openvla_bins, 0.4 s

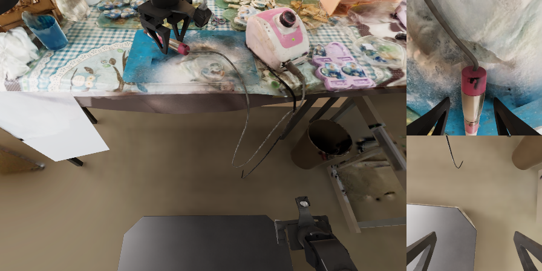R 285 271 569, 6 4 100, 99 -15 -6, 99. L -78 -228 447, -2 50 87, -57 71 -42, 56. Base. Camera 288, 2 -50 -86

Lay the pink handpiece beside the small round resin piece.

128 128 128 128 128 128 255 128 128 128 130 127 128 35 128 128 128
